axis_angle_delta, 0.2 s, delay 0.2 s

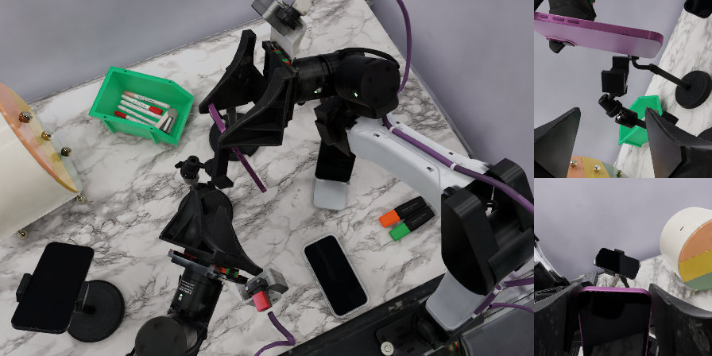R 379 -69 363, 6 97 24, 93 3 -37, 71. L 305 -17 259, 71 -70 10, -28 -41 -87, 66. Camera 121 -16 853, 30 -15 -94, -41 -91 1

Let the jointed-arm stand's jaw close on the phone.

right position: 0.1 1.1 -0.9; rotation: -0.42 -0.88 0.22 1.0; gripper: 3.1
left position: 0.8 -1.8 1.5; rotation: -0.43 -0.52 -0.74 2.9; gripper: 6.7
